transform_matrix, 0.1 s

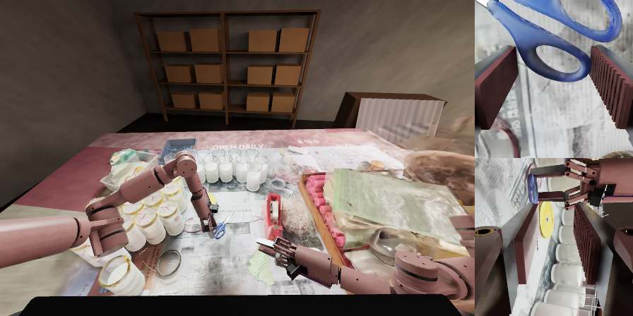R 298 -79 177, 50 80 -32, 27 21 94, 23. L 410 101 70, -22 -23 -95, -98 1 22, 48. Base. Camera 53 2 703, 80 0 -60, 0 -100 0
right matrix: -0.823 0.269 0.500 0.298 0.557 0.209 0.804 -0.079 0.112 0.940 -0.322 0.177; gripper: 0.023
left matrix: 0.036 -0.976 -0.216 0.410 -0.973 0.014 -0.228 0.101 0.226 0.218 -0.949 0.070; gripper: 0.048
base: 0.000 0.000 0.000

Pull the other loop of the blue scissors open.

right matrix: -0.822 0.271 0.501 0.298 0.558 0.208 0.803 -0.079 0.113 0.940 -0.322 0.177
left matrix: 0.013 -0.975 -0.221 0.413 -0.972 0.039 -0.230 0.103 0.233 0.218 -0.948 0.072; gripper: 0.037
